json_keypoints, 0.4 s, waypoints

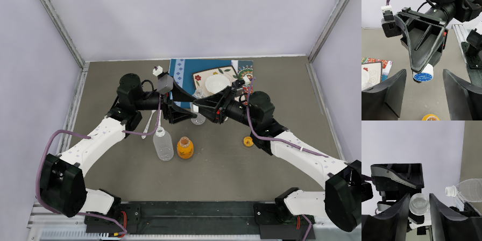R 283 -12 292, 53 85 -4, -4 -3 -100, 29. L 270 8 302, 0 -100 0, -100 0 1, 56. Camera -162 10 959, 50 5 -86, 1 -100 -5
{"right": {"points": [220.0, -114.1, 297.0, 284.1, -11.5, 316.3, 282.1, -12.8, 267.1]}, "left": {"points": [269.1, 128.0, 302.7, 231.5, 7.9, 302.8, 307.6, 8.2, 301.7]}}

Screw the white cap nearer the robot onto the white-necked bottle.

{"right": {"points": [220.0, -114.1, 297.0, 283.9, -11.7, 310.8, 282.4, -12.7, 272.5]}, "left": {"points": [269.3, 127.8, 302.2, 251.3, 7.7, 302.2, 289.2, 8.0, 301.6]}}
